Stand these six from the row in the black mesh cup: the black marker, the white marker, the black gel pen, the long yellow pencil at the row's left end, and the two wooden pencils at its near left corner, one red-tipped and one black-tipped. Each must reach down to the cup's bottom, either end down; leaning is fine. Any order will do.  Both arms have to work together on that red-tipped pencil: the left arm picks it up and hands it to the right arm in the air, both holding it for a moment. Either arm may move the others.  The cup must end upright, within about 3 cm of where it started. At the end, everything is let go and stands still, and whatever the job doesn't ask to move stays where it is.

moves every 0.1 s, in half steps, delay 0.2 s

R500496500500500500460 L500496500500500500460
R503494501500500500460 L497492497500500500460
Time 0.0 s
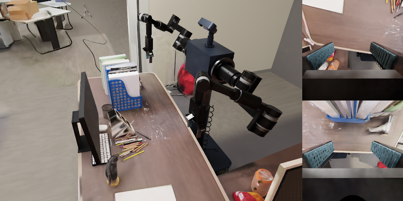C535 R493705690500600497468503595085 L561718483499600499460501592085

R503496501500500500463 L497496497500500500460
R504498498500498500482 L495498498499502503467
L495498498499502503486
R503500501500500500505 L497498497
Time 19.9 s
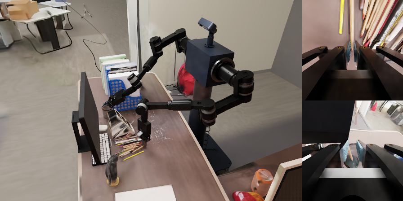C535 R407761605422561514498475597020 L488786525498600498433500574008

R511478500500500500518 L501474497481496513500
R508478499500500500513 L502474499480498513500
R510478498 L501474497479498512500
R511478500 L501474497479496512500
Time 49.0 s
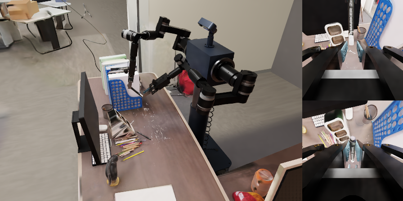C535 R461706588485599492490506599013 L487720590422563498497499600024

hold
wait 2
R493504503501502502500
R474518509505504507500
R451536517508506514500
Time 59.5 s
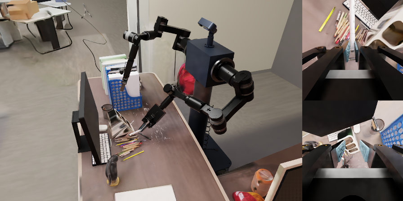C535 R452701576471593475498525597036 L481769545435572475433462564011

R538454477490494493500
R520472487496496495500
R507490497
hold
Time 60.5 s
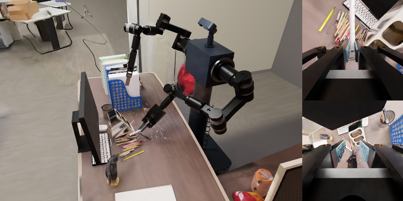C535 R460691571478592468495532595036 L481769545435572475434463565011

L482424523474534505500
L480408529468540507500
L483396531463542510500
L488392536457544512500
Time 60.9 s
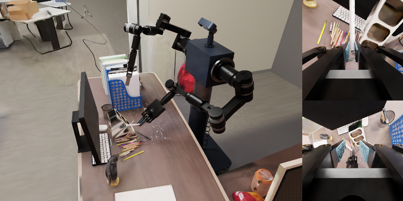C535 R460691571478592468495532595036 L478754551427565479454476585011

L493392538456544513500
L500398535457540512500
L505410531459534511500
L507426525463528510500
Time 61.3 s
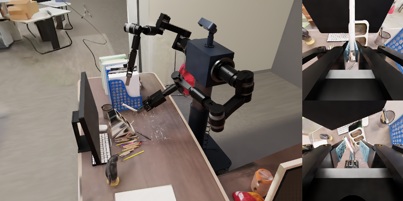C535 R460691571478592468495532595036 L476731559416552487487505599011

L507444521473520508500
L506468513485510505500
L502488504495504502500
hold
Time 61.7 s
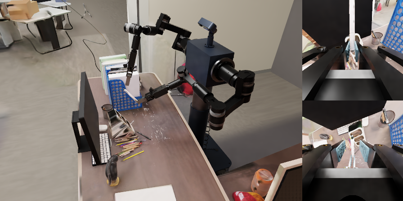C535 R460691571478592468495532595036 L478719563411545490501525597011

hold
hold
hold
R498510495500500500505
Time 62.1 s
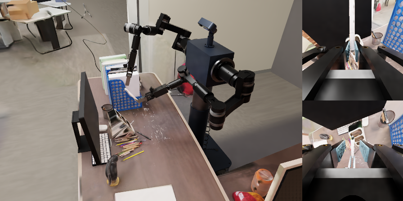C535 R460691571478592468495532595036 L478719563411544490502526597011

R494520492498500501505
R494524492500500500496
R496526491
R496524491500500500495
R494524492
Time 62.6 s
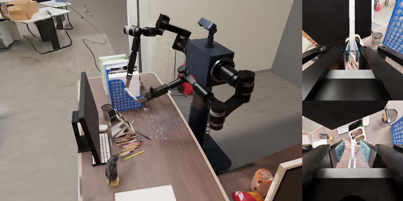C535 R458695570478592467496532594033 L478719563411544490502526597011

R494524492500500500494
R497522493500500500495
R496514495500500500494
R499506498500500500494
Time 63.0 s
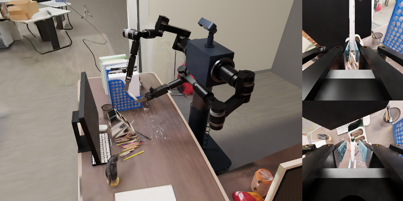C535 R458700568478592467495532594026 L478719563411544490502526597011

R500502500500500500495
R498500501500500500494
R500500500500500500494
R500500500500500500495
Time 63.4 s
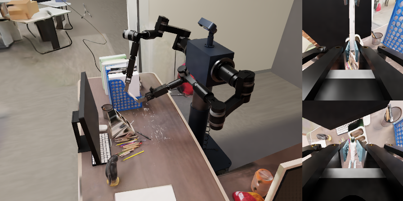C535 R458701568478592467495532594019 L478719563411544490502526597011

R500500500500500500494
R500500500500500500495
R500500500500500500495
R500500500500500500495
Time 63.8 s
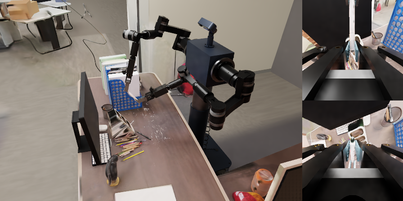C535 R458701568478592467495532595012 L478718563411544490502526597011

R500500500500500500495
R500500500500500500495
R500500500500500500507 L500500500500500500514
L500500500500500500512
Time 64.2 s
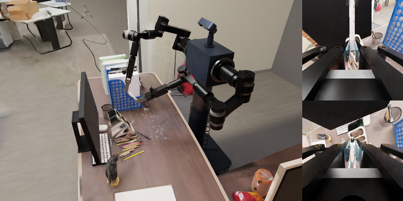C535 R458701568478592467495532595012 L478718563411544490502526597011

R500494500 L507492501500500500509
R500488500 L514484502
R500484500 L514482502
R500484500 L513482501
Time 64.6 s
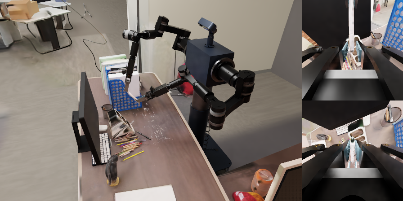C535 R457700568478592467495532594012 L479717564411544490502526596021

R500486500 L515482500
R500486500 L515482500
R502484499 L516480502
R500484500 L516480502
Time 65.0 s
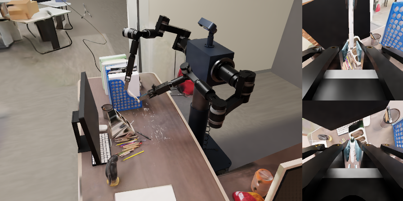C535 R457697568478592467495532594012 L482713564411544490502526596021

R500492500 L509490500
hold
hold
hold
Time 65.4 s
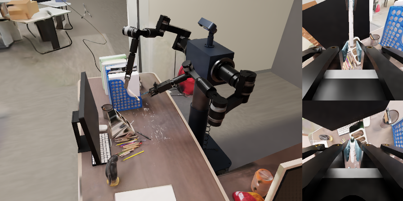C535 R457695568478592467495532594012 L484710564411544490502526596021

R496504502501502502500
R481518506504502505500
R461536515509504509500
R444550522513508514500
R432560530517508519500
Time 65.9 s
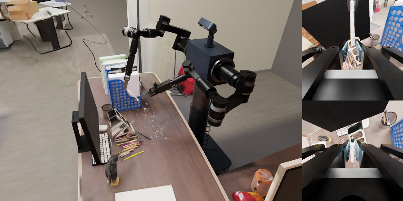C535 R453699570474592471495529596012 L484710564411544490502526596021

R424568536519506522500
R420570542519506524500
R417568545522506525500
R418564547526506528500
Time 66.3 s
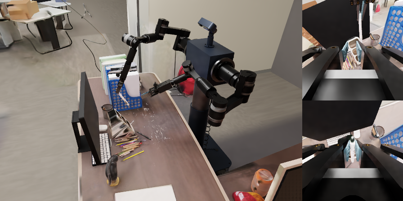C535 R436712578458589485497515599012 L484710564411544490502526596021

R424558547524504529500
R433550541524500529500
R438540538525498526500
R447532532522498525500
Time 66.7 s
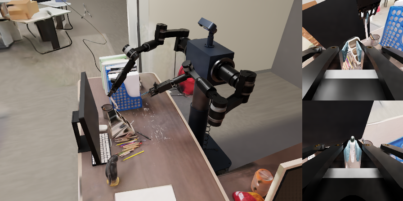C535 R419724588439579503499496600012 L484710564411544490502526596021

R457524526519496524500
R466518517517496519500
R473514512514496516500
R484508507510496513500
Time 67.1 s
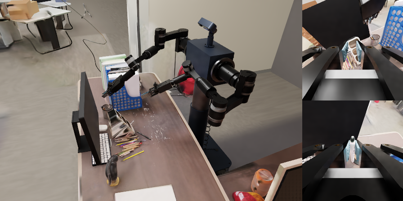C535 R409730594426566512499481598012 L484710564411544490502526596021

R491504504507498506500
R496502502
hold
hold
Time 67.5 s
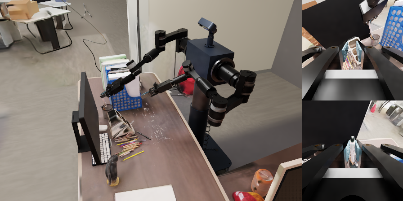C535 R407731595422561515499476597012 L484710564411544490502526596021

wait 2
L496504495501498497500
L489516485501496493500
L480532470500492489500
L473548455502486484500
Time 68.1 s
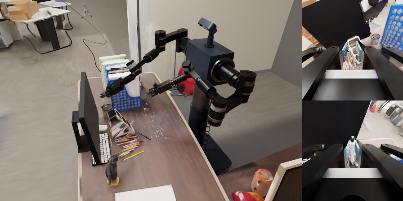C535 R407731595422561514499475597012 L483712562412546489501526597021

L470562443501482478500
L473574433503480472500
L476584430507478471500
L479590424508476468500
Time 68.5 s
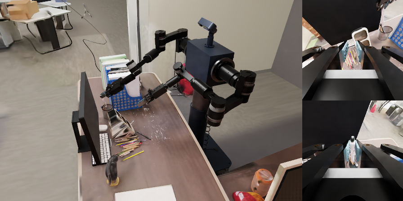C535 R407731595422561514499475597012 L477724550423560479493525596021

L488594424511476465500
L496596427513474466500
L502594431516474467500
L509592437519474468500
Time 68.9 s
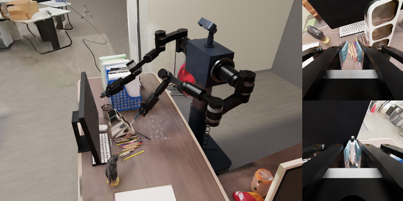C535 R407731595422561514499475597012 L474745533445579471481521596021

L514586442519474470500
L518580451521476473500
L516572458523476477500
L516562462523476479500
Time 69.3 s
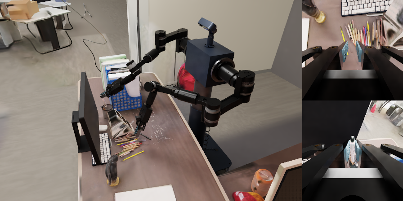C535 R407731595422561514499475597012 L477763520470592476467513593021

L515552469521478482500
L513544475518480486500
L511536480517484488500
L508528483514488492500
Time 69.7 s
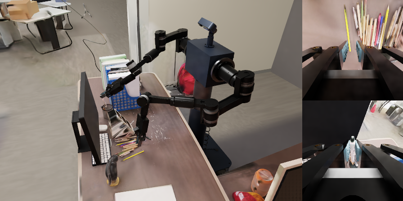C535 R407731595422561514499475597012 L480775513487598488453505588021

L506520489509490496500
L504510494505494498500
L502504499
hold
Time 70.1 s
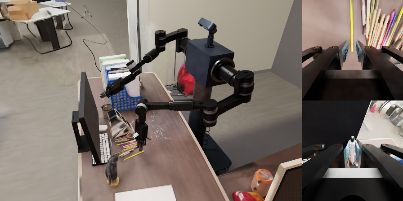C535 R407731595422561514499475597012 L481780510491599494447500585021

hold
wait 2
R501510502 L500508500
R502520505 L501518502
R503524507 L501520502
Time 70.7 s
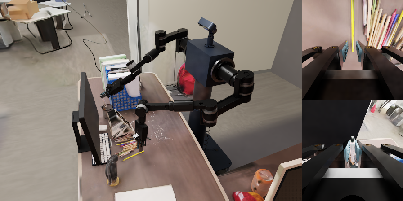C535 R407731595422561514498475597012 L482780510492600495446500584021

R500524511 L501520502
R501524508 L501520502
R501524508 L500518500
R503524507 L500516500
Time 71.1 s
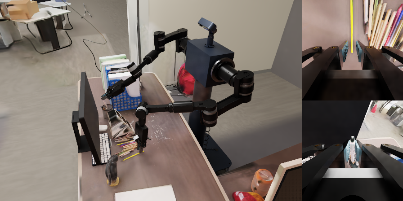C535 R408736596422561514498475597012 L482785511492600495446500584021

R503526507 L500516500
R501526508 L500514500500500500495
R503524507 L500510500500500500495
R501524508 L500506500500500500494
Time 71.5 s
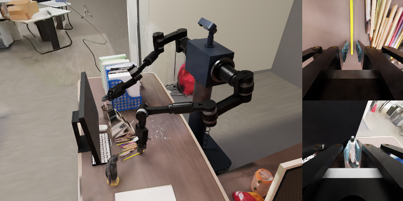C535 R408742597422561514498475597012 L482788511492600495446500584021

R501524508 L498500501500500500494
R503526507 L498500501500500500495
R503526507 L500502500500500500495
R503524507 L498500501501500502495
